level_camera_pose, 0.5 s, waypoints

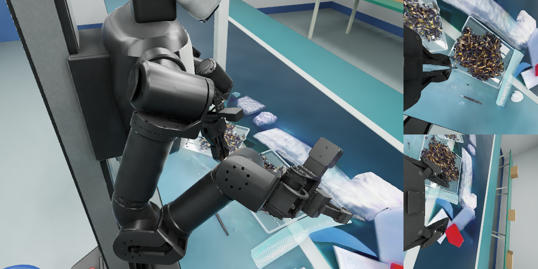R 324 587 490, 66 60 45, 57 -1 -82, 92. L 80 737 787, 28 92 -26, -63 -3 -78, 6. Camera 812, 0 61 79, 100 0 0
R581647373566560545557499418092 L520684447528592474437497422006

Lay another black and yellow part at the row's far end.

L535687398531585456419499441000
